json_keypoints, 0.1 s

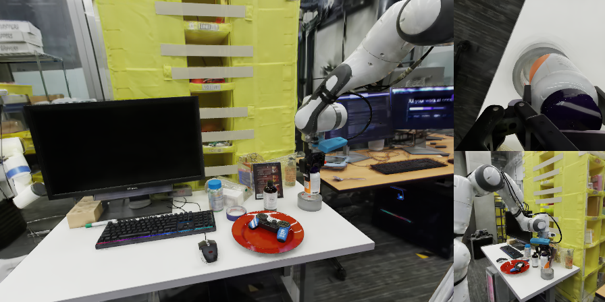R 542 -172 145, -1 -3 -100, 2 100 -3, 64. Camera 17 614 521, 80 -54 -26, -58 -82 -6
{"arm": {"points": [543.3, -168.3, 265.3, 541.4, -214.4, 146.8, 543.1, -130.5, 143.9]}}

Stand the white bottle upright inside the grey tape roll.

{"arm": {"points": [556.9, -182.1, 242.3, 556.8, -203.8, 122.2, 556.9, -159.5, 122.4]}}
